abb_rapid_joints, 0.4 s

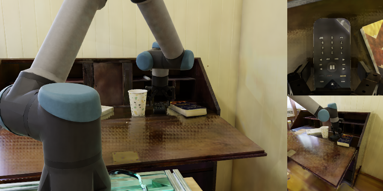R joints -222 -57 96 -140 -84 -30, 610 -336 29, 21 -4 -98, -20 -98 0, 72. Camera -480 -62 280, 97 -17 -18, -18 -98 0
MoveAbsJ [-222.2,-57.2,96.5,-140.1,-83.8,-30.3], vmax, fine, tool0;
g_MoveTo 72.1;

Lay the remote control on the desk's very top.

MoveAbsJ [-222.2,-56.9,97.0,-140.4,-83.7,-30.4], vmax, fine, tool0;
g_MoveTo 68.3;
